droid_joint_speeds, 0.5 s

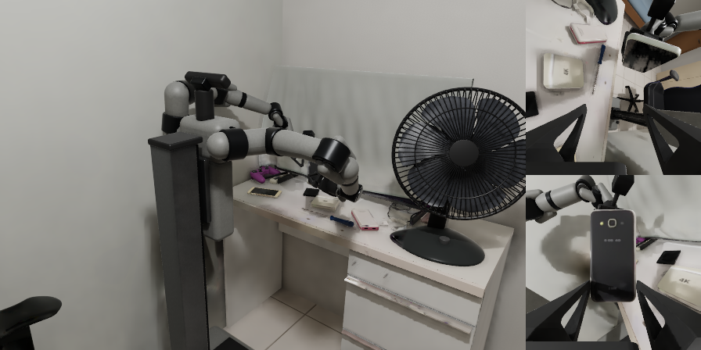R joints 4 98 -20 -123 89 -9 -62, 378 -180 177, 25 97 -4, 82 -23 -53, 72. L joints -86 15 -88 -57 75 34 -71, 453 -39 205, -35 -69 -63, -79 -14 59, 88. Camera -835 -954 715, 71 61 -34, 65 -76 0

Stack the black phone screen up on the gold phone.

[0.01, -0.06, -0.10, -0.09, 0.23, -0.05, 0.05, 0.66, 0.10, 0.05, 0.11, 0.00, 0.14, -0.08, -0.10, 0.00]
